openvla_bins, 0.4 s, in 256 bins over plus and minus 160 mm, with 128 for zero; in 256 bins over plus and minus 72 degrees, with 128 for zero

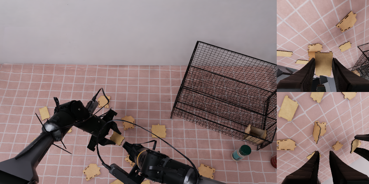R 4 205 800, -15 11 98, -81 -58 -5, 19. L -83 155 852, 50 46 73, 51 -84 18, 32. Camera 939, 1 -47 -88

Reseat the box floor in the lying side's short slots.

130 118 101 153 105 118 50 153 131 98 126 149 117 54
